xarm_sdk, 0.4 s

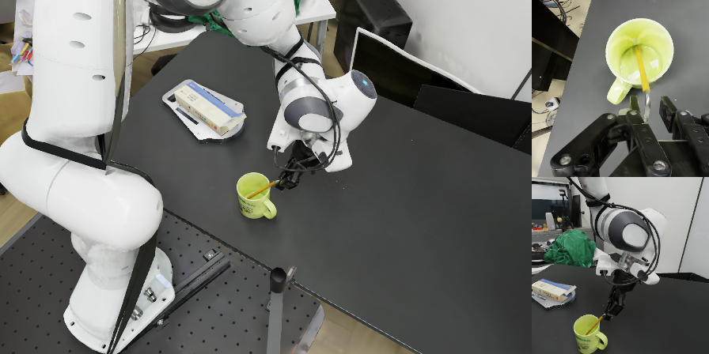R 377 -127 128, -25 35 -90, 95 28 -16, 28. Camera -144 -395 1010, 48 29 -83, 51 -86 0
arm.set_servo_cartesian([377.0, -127.0, 128.3, -170.1, -23.8, 102.6])
arm.set_gripper_position(268)

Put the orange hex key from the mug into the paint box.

arm.set_servo_cartesian([373.9, -129.3, 120.5, -171.1, -22.6, 103.0])
arm.set_gripper_position(272)
